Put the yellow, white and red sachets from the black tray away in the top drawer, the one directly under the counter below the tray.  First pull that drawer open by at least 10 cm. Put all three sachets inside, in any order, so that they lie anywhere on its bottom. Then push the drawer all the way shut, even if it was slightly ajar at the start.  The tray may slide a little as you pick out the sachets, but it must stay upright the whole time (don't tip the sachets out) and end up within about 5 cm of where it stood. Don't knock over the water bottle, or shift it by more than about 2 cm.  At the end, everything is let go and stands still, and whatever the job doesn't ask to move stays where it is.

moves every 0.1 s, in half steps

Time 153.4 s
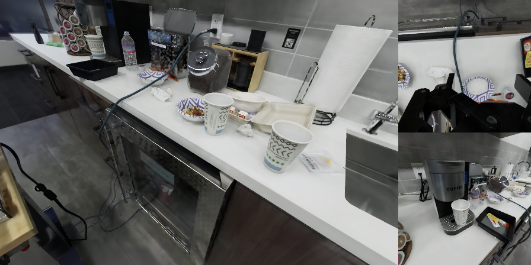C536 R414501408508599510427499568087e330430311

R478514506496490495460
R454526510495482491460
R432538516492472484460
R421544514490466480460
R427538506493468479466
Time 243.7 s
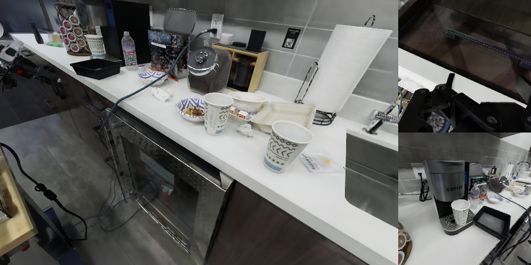C536 R353585437568563537430543557088e342441364

hold
hold
hold
hold
hold
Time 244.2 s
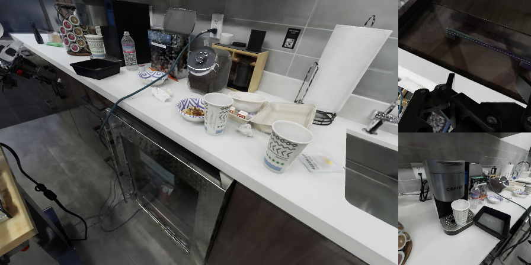C536 R353585437568563537430543557088e342441364

done
